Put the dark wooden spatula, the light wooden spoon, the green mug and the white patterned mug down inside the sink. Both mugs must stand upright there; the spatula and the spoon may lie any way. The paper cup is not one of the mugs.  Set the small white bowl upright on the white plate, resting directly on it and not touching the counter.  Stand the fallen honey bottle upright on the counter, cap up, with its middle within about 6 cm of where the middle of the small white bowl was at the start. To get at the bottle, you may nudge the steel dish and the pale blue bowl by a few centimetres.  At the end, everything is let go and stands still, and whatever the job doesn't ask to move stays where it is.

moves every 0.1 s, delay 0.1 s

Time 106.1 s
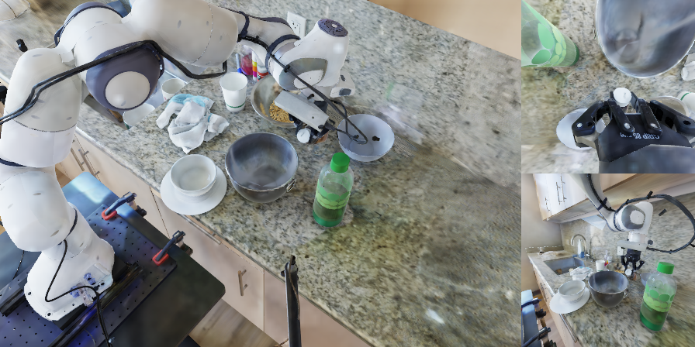C554 R527723448491600499420493560039e436611397

R503500502
R502500502
hold
hold
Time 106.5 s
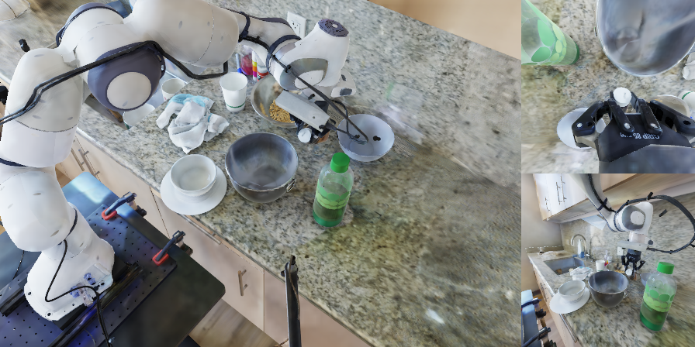C554 R528723449491600499420494560039e436611397

hold
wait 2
R499491495498495500490
R499482491495491500490
R503468482489483500490
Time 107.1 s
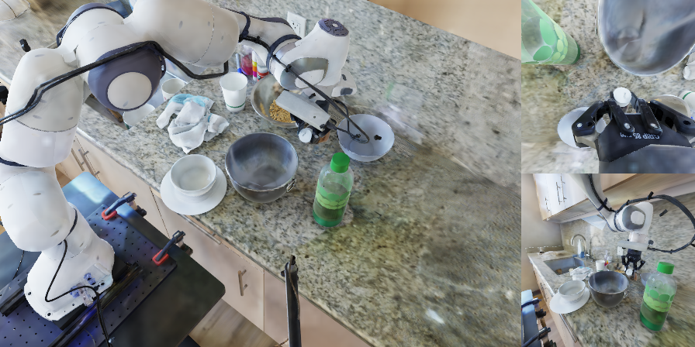C554 R529722448492600497419496558039e436611398

R506457474485476500490
R513453469482471500490
R519453467480469499490
R523458466479468500490
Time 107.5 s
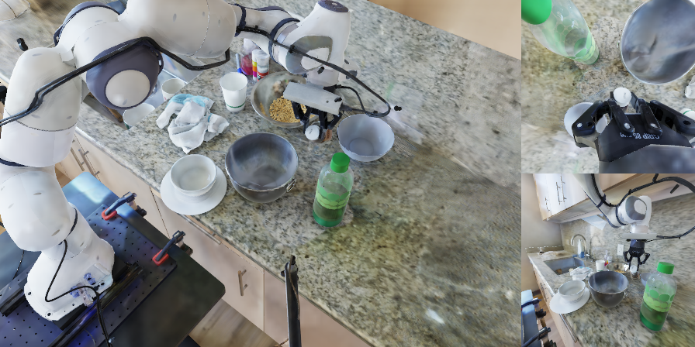C554 R534711441499598479407506536039e435611398

R524463467478467500490
R520464468478467501490
R516465468478467501490
R503463470478467501490
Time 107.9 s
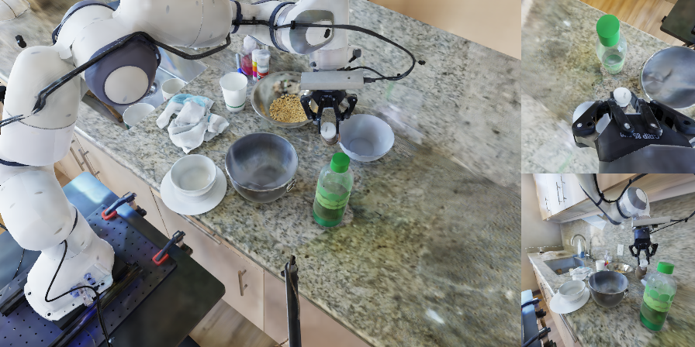C554 R542700433512591460401515502039e433610399

R489459471478468501490
R472458473478468501490
R460459474478467501490
R451463473479466501490
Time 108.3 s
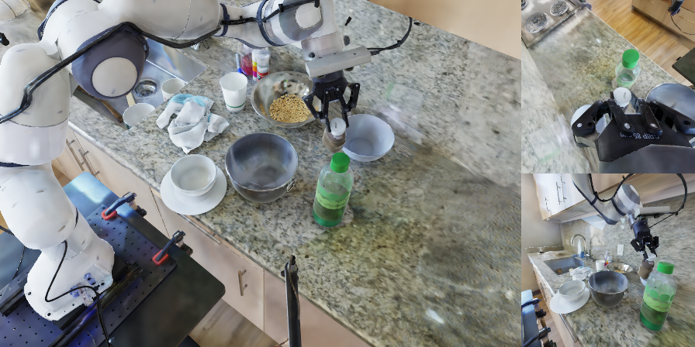C554 R543689427530579446406514469039e427604397

R446467471479466501490
R441472464479466501490
R438476459479466502490
R441485451483471502490
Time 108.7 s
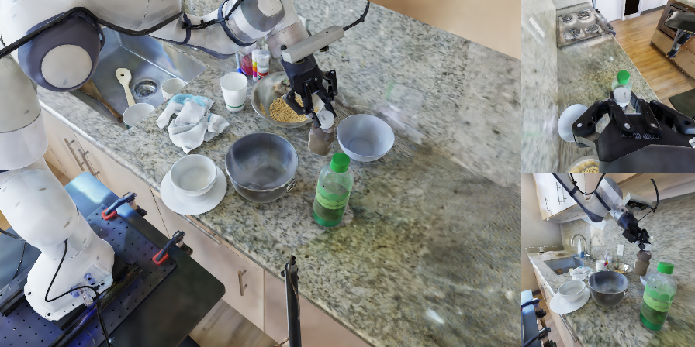C554 R531678420552563443423505436039e410593387

R445493444487476503490
R459505435492484503490
R471515429496490504490
R487528423498494504490
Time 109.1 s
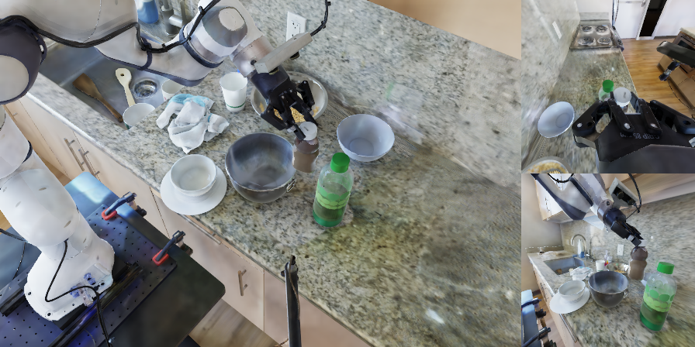C554 R524677406560558445433500426039e400588376

R499537420499496504490
R508545422500497503490
R513550427500498503490
R516556435
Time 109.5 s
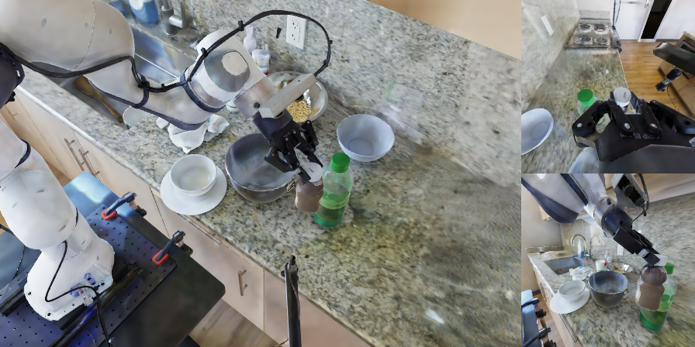C554 R528687383561558446435497424039e400588371

R519562443
R516562458
R514560469
R511547484
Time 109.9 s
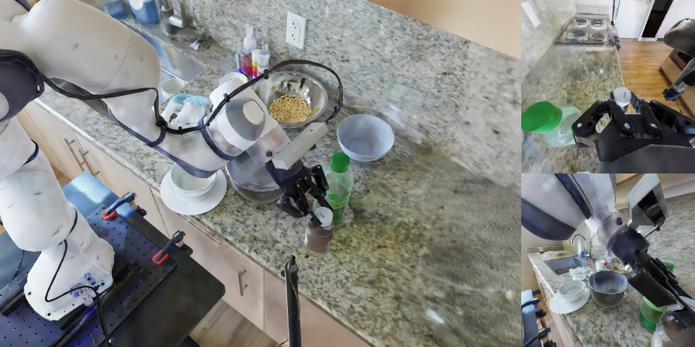C554 R533704368560559446436496424039e409590374

R508536493
R505522497
R503511498
R501504497
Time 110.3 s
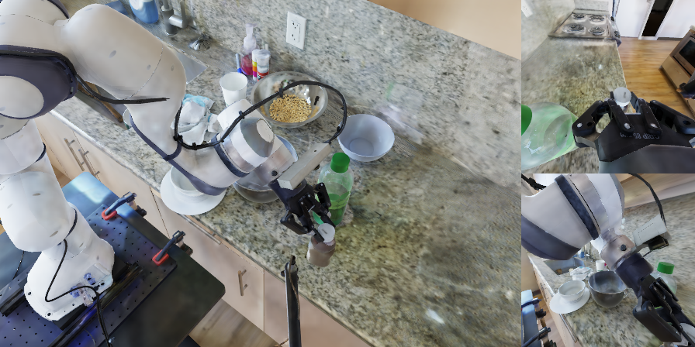C554 R535712367560559446436495424039e417593377

R500501497
R499501497
R498502497
R497502496
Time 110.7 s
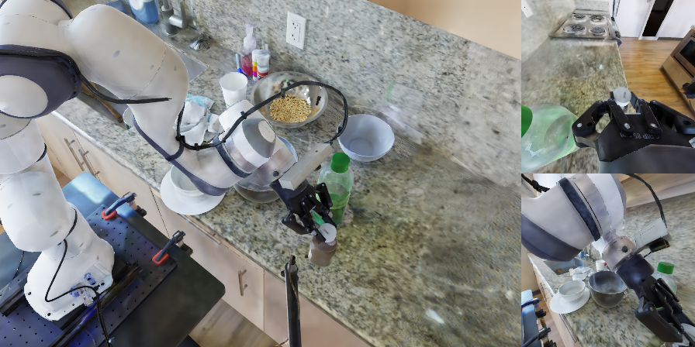C554 R536712367561559446436496423039e417593378

R497502496
R497501497
R497501499
R497501500
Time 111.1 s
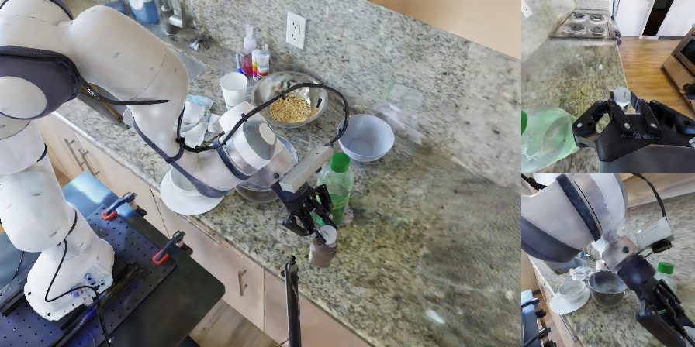C554 R536712366560559446436496423039e417593377

R497501501
R497500500
R498500501
hold
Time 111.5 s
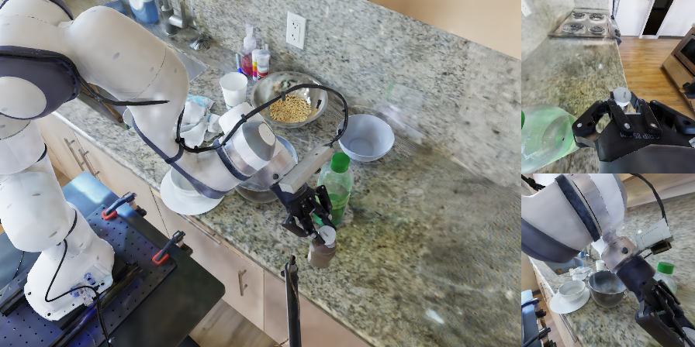C554 R536713366560559446436496423039e417593377

hold
R499498501
R499498501
R499498501
R499498501
R499498501
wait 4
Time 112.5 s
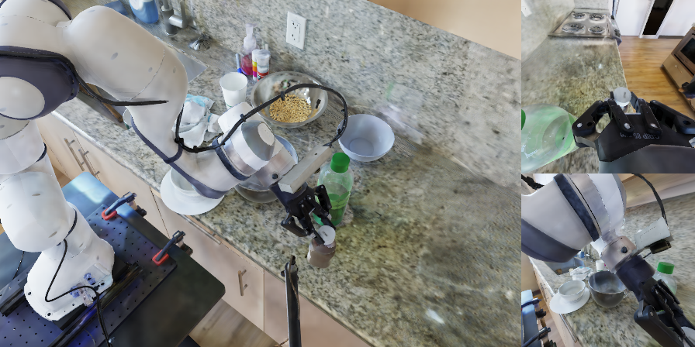C554 R535713366560559447436497423039e417593377

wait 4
R501507499
R501515499
R501519499
R502522499
R503521500
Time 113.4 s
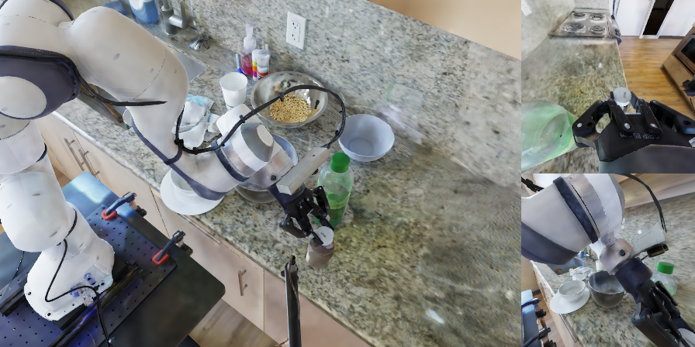C554 R534715366561559447436496423039e418594378

R504519501
R505514501
R506509501
R507506501
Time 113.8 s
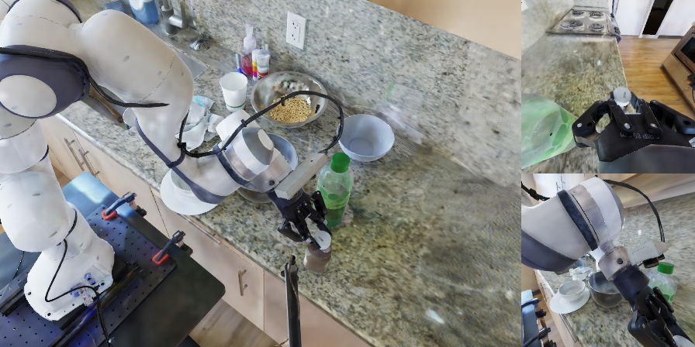C554 R533719365560559446436496424039e420595379

R507505502
R507505502
R507505502
R507505501
R507504501
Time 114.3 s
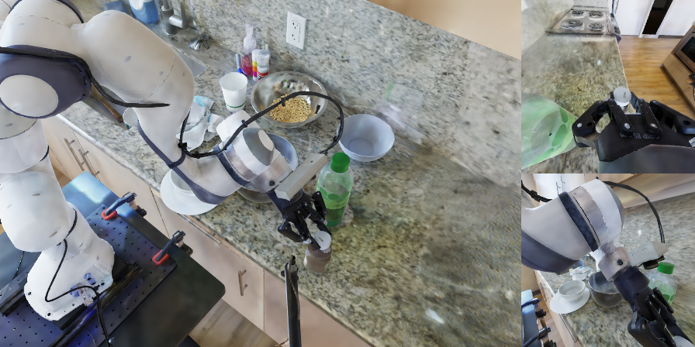C554 R534719366560559446436496424039e421595379

R505503501
R502503500
R500503500
R498503500
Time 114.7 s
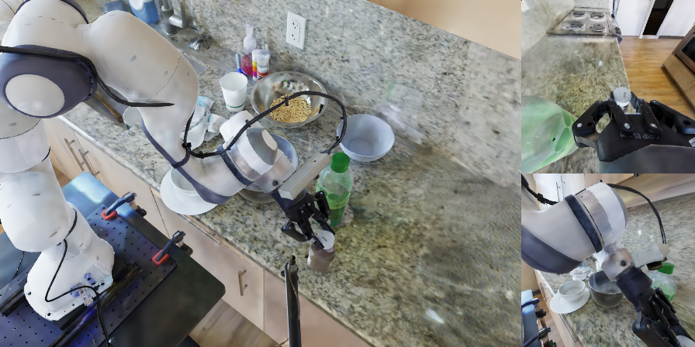C554 R536719366561559446436496423039e422596380

R498503500
R498503500
R498503499501500500528
R498503499501500500528
R497503499501500500528
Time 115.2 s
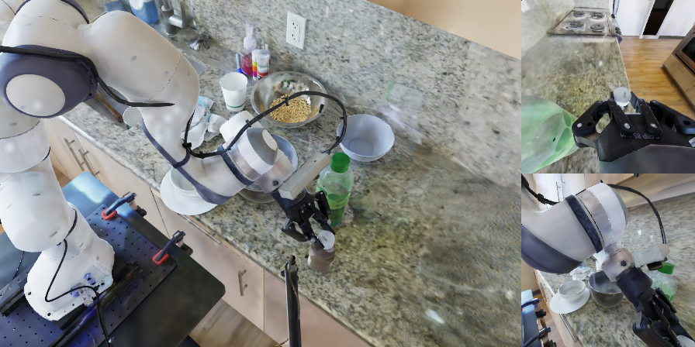C554 R536720366561559447436497423047e422596380

R498501498500500500521
R498499497500500500511
R499498498
R498498498
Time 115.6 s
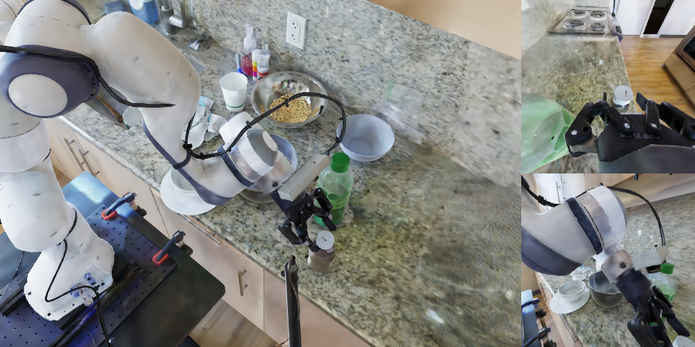C554 R536720366561559447436497423068e422596380

R498498499
R498498500
R498498500
R498498500
R498498500
R498498500
R498498500
R498499500
hold
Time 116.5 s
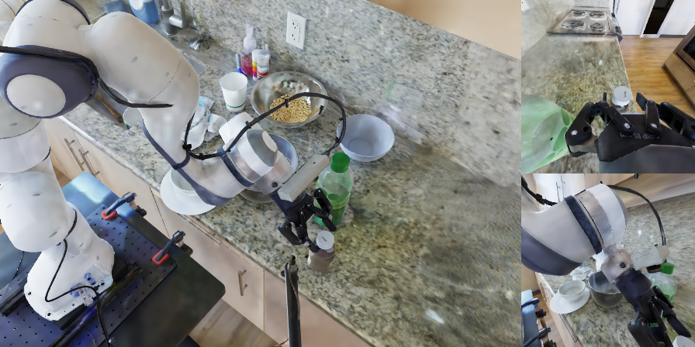C554 R535720366561559447436497423068e422596380

hold
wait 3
R496493505
R490486510
R483474517
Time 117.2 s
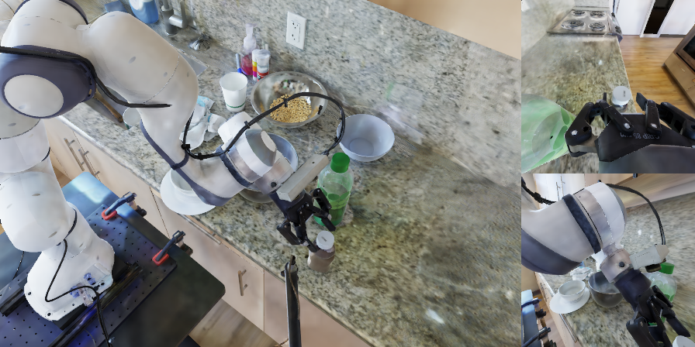C554 R535719366561559447436498423068e420595379

R476464523
R472451523498501501521
R471442522498501502521
R473444517498501502518
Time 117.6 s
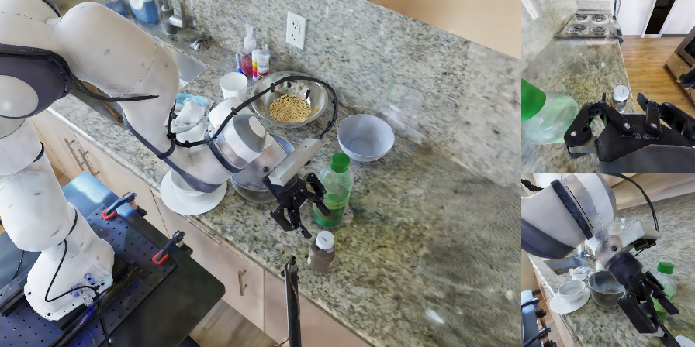C554 R530708373563559448437500423081e411591375

R475449513498501503507
R480468506498501503500
R484484503498501504500
R488496500498502504500
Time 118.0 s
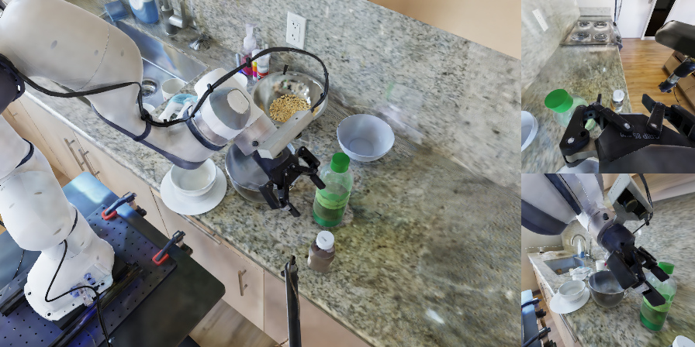C554 R526695376564558449437501422089e400588369

R491502500498502504500
R494503501498502504500
R495502501498502504500
R497501502498501503500
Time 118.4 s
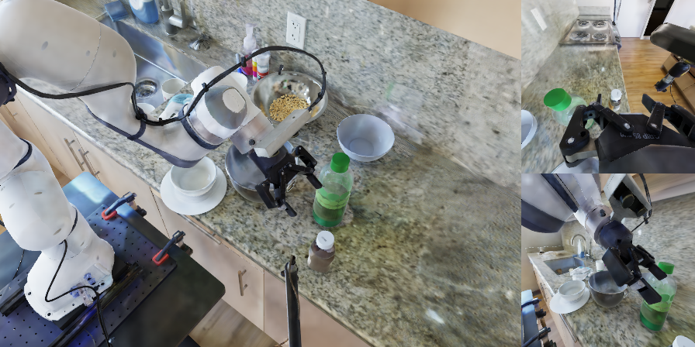C554 R524695375562559448436499423089e399587368

R499500502
hold
hold
R502500500
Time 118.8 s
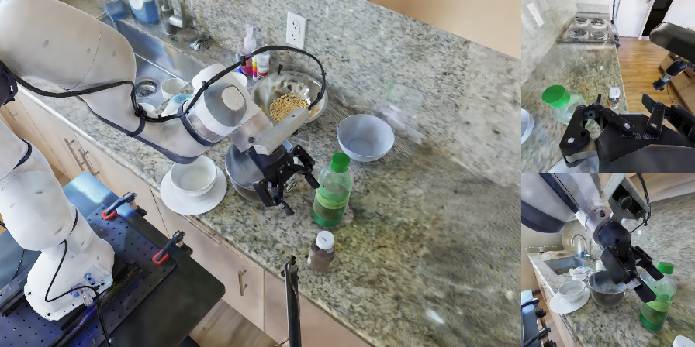C554 R523695376560559447436496423089e399587369

R502499500
R502499500
R502499500
R502500500
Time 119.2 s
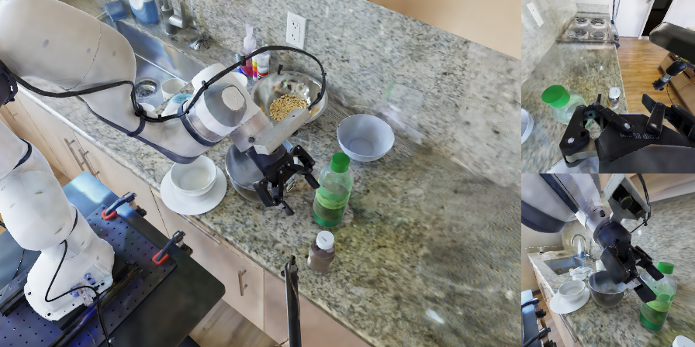C554 R523695376560559447436496423089e399587369

hold
hold
hold
hold
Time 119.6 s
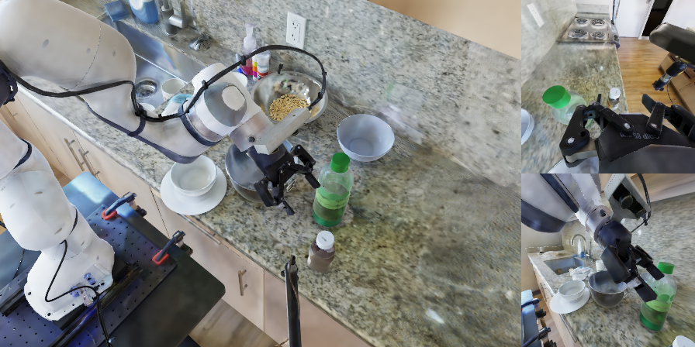C554 R524695376561559447436497423089e399587369

hold
hold
hold
hold
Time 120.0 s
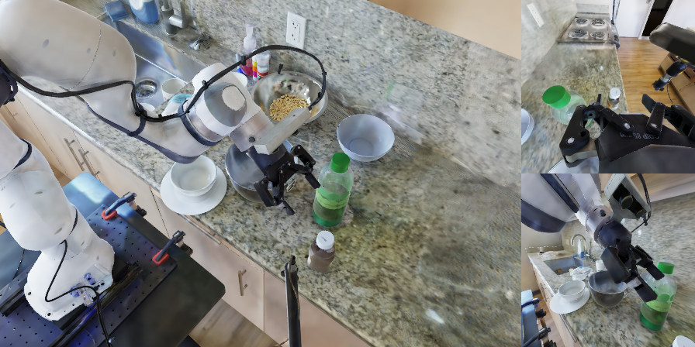C554 R524695376561559447436497423089e399587369

done
